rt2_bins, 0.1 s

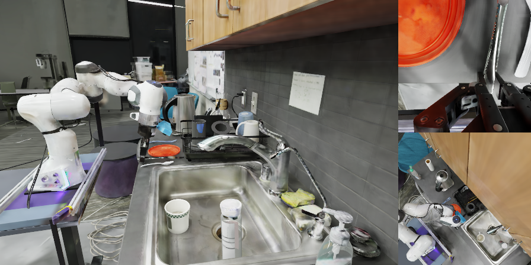R 326 -47 140, -22 1 -98, -6 -100 0, 17. Camera 374 -1026 556, 20 93 -30, 98 -21 -1

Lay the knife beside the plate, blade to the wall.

0 128 128 128 128 128 128 255
